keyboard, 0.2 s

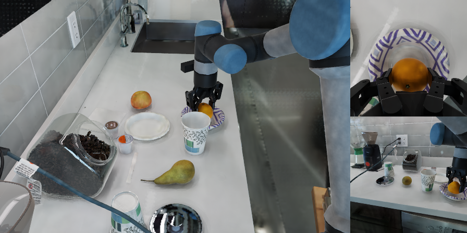R 97 612 891, 0 100 0, 86 0 51, 56. Camera 666, 0 58 81, 100 0 0

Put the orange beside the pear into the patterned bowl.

> f10 x40
